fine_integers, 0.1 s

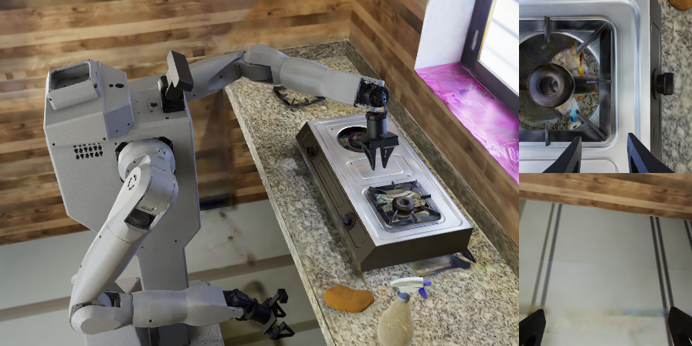R 363 -313 -236, 78 -9 -62, 1 -99 16, 89. L 670 -183 267, 0 -41 -91, -100 1 -1, 33. Base. Camera -7 -1420 1361, 19 75 -64, 97 -24 0
36252,-31280,-23562,27064,1250,12852,8923,66984,-18349,26746,19777,-20047,4272,3334,0,0,0

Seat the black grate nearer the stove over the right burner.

done
